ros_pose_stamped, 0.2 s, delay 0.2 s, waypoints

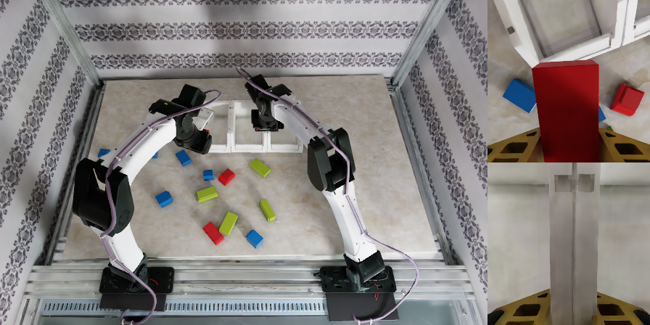R 486 -69 58, 32 -2 -95, -1 -100 2, 16. L 364 145 140, 28 -11 -95, -38 -92 0, 32. Camera -163 -1 960, 49 1 -87, 0 -100 -1
right_pose: {position: {x: 0.4859, y: -0.0686, z: 0.0582}, orientation: {x: 0.987, y: -0.002, z: 0.160, w: 0.009}}
right_gripper: {position: 0.0159}
left_pose: {position: {x: 0.3640, y: 0.1448, z: 0.1404}, orientation: {x: 0.970, y: -0.192, z: 0.149, w: 0.029}}
left_gripper: {position: 0.0317}

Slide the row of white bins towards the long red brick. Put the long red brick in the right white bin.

right_pose: {position: {x: 0.4879, y: -0.0706, z: 0.0588}, orientation: {x: 0.987, y: -0.005, z: 0.161, w: 0.004}}
right_gripper: {position: 0.0064}
left_pose: {position: {x: 0.3642, y: 0.1443, z: 0.1403}, orientation: {x: 0.969, y: -0.193, z: 0.151, w: 0.032}}
left_gripper: {position: 0.0000}
